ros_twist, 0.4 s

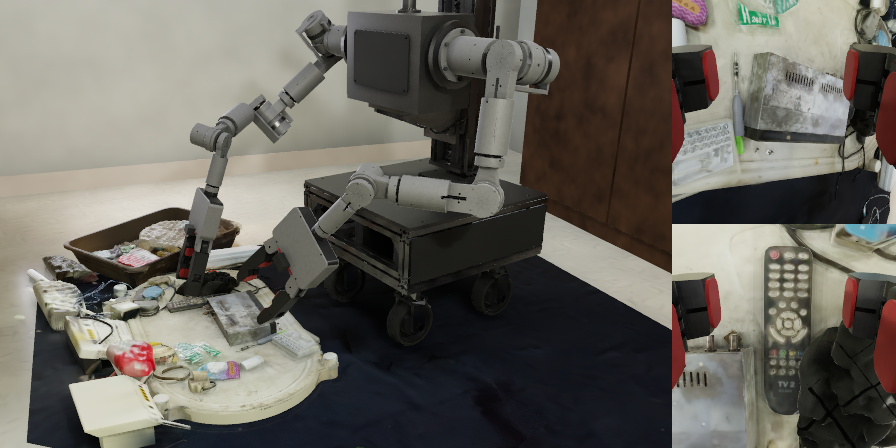R 621 -354 85, 31 -6 -95, -19 -98 0, 106. L 571 13 176, 32 -60 -73, -1 -78 63, 106. Base. Camera 1264 1441 953, -52 -78 -34, -83 55 0

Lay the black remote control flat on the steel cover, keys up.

right_twist: {linear: {x: 0.001, y: 0.000, z: -0.050}, angular: {x: 0.00, y: 0.01, z: -0.02}}
right_gripper: {position: 0.106}
left_twist: {linear: {x: 0.000, y: 0.000, z: 0.000}, angular: {x: 0.00, y: 0.00, z: 0.00}}
left_gripper: {position: 0.106}
cmd_vel: {linear: {x: 0.000, y: 0.000}, angular: {z: 0.000}}
